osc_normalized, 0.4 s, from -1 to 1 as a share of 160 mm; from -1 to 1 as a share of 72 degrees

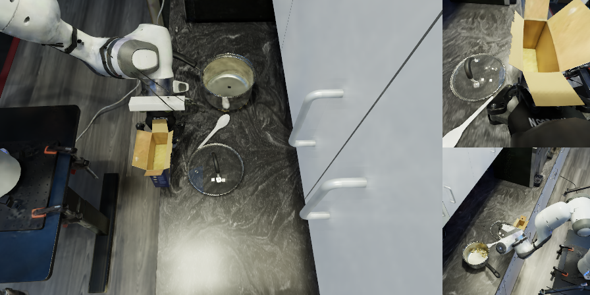R 533 -2 49, -4 -70 -72, -100 3 2, 43. Camera 675 -422 880, 3 45 -89, 100 -7 0

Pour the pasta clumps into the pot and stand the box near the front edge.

[0.001, -0.002, -0.022, 0.003, -0.001, -0.001, 0.94]
